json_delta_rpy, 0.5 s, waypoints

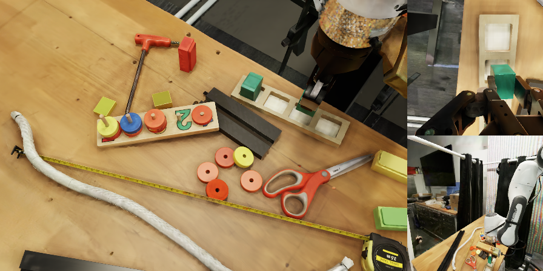R 415 70 70, 1 -1 -100, 95 30 0, 23. Camera 766 185 555, -31 -34 -89, -74 68 0

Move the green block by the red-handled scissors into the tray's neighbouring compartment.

{"arm": {"position": {"x": -0.3, "y": 1.5, "z": -9.4}, "rotation": {"roll": 0.6, "pitch": 0.3, "yaw": 0.4}, "grip": 0.00}}
